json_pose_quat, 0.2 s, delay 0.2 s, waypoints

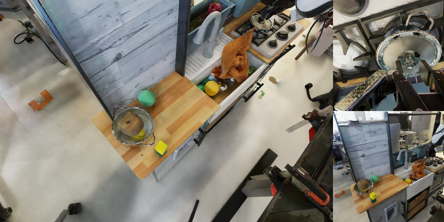R 749 -385 88, 39 -12 -92, 28 96 0, 33. Camera 508 423 616, 33 -30 -90, -67 -74 0
{"arm": {"position": [0.749, -0.385, 0.088], "rotation": [0.204, 0.138, 0.969, -0.031], "gripper": 0.033}}

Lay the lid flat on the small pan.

{"arm": {"position": [0.745, -0.383, 0.119], "rotation": [0.203, 0.147, 0.967, -0.035], "gripper": 0.032}}
